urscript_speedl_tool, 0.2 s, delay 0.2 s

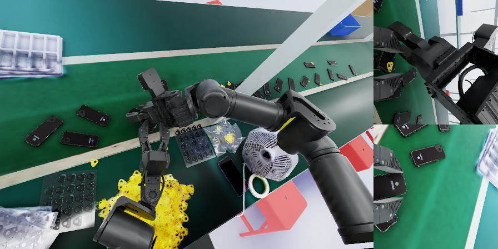R 26 622 326, -43 86 28, 65 8 76, 50. L 90 572 264, -4 25 97, 100 0 4, 42. Camera 691, 31 85 42, 94 -34 0

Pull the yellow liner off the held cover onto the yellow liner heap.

speedl(in_tool([-0.004, -0.011, -0.012, -0.05, 0.02, 0.09]), a=5) # right
rq_move(237) # right
speedl(in_tool([-0.002, 0.004, 0.003, 0.00, 0.00, 0.00]), a=5) # left
rq_move(155) # left
